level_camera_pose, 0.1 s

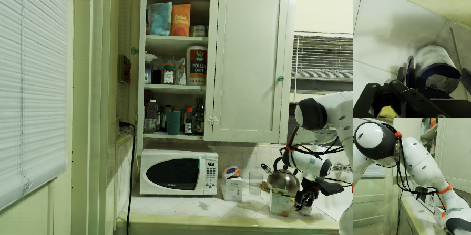R 690 482 880, -7 98 16, -92 0 -38, 80. Camera 511, 0 4 100, 100 -4 0
R673620470493598516408500462080

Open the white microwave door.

R673615470493598516408500462088
